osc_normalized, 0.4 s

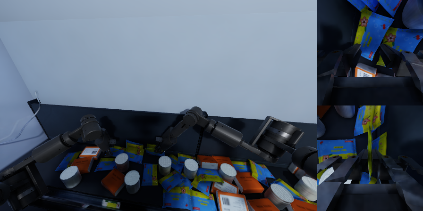R 599 5 100, 29 43 -86, 96 -13 26, 7. L 626 310 63, 35 1 -94, -92 -17 -34, 43. Base. Camera 107 -1 653, 90 -1 -44, 0 -100 1

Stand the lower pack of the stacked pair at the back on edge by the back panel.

[0.014, 0.013, -0.094, 0.009, 0.024, -0.006, 0.95, 0.000, 0.000, 0.000, 0.000, 0.000, 0.000, -0.13, 0.000, 0.000, 0.000]
